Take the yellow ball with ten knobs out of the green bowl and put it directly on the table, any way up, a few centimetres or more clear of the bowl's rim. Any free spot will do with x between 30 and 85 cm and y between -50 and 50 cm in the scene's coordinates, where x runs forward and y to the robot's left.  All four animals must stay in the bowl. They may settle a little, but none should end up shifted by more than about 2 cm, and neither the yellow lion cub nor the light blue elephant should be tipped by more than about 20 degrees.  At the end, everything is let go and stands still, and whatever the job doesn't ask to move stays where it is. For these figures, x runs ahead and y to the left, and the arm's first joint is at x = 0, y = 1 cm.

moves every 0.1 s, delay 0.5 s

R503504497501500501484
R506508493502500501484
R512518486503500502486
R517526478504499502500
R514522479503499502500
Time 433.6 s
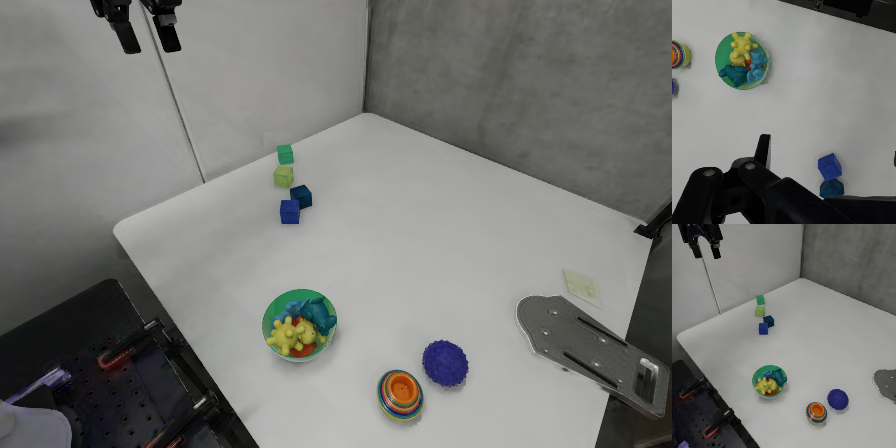C544 R438533362511598484415517549088e386461262

R515524476503499502500
R515526475504498502500
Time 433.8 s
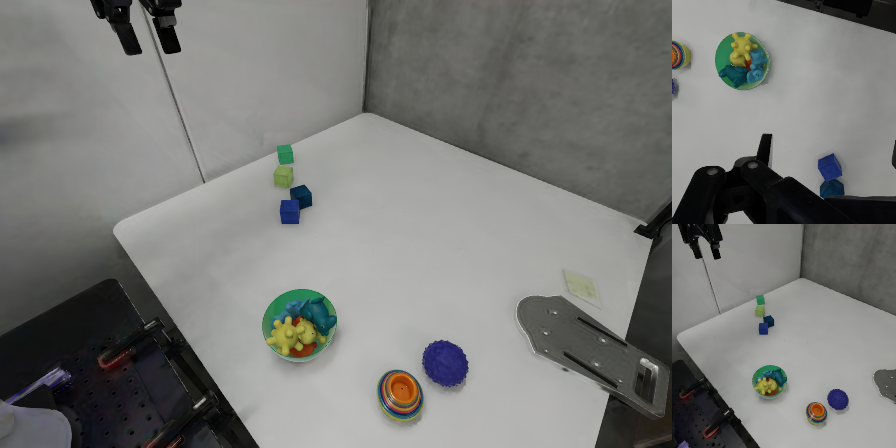C544 R439534362511598484415517549081e386461262

R518530473504498502500
R519533471504498502500
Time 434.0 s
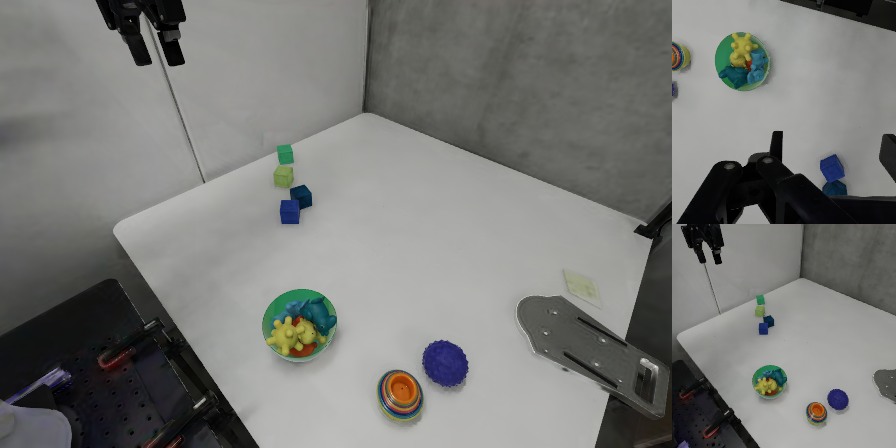C544 R441537361510598485415517550072e386461262

R519534470504499502500
R519534471504498501500
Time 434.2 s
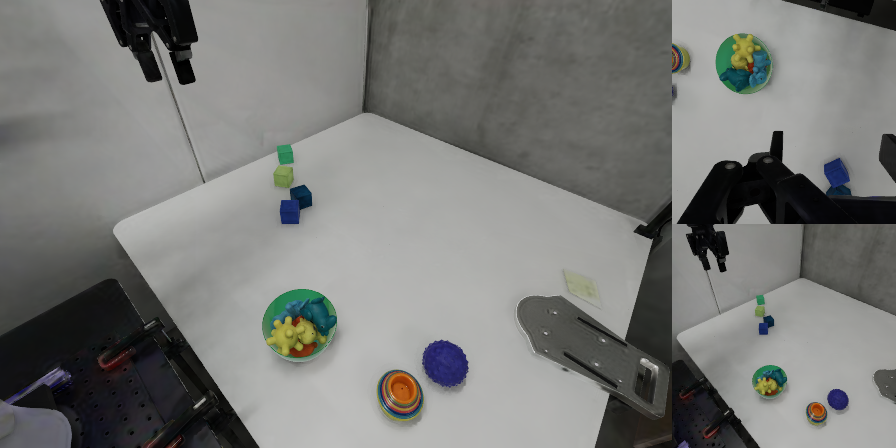C544 R444541358509598485415516551071e386461260

R519535471505498501500
R519535471504498501500
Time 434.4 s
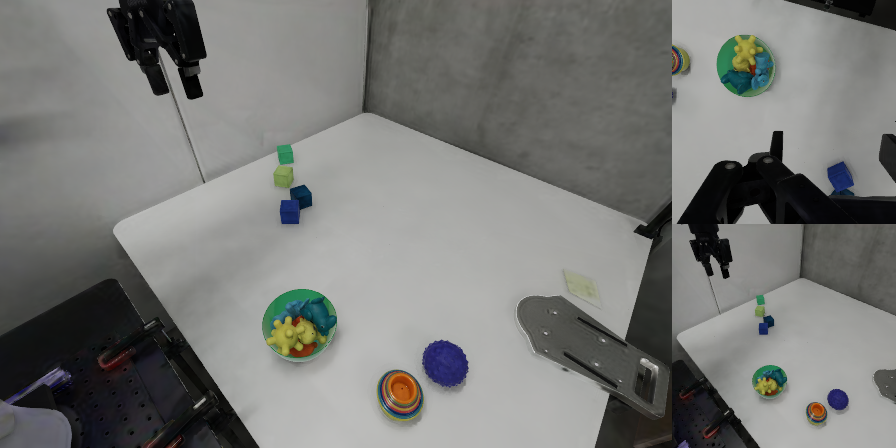C544 R446545355509599486415515550071e386461259

R519535471504498501500
R519535472504498501500
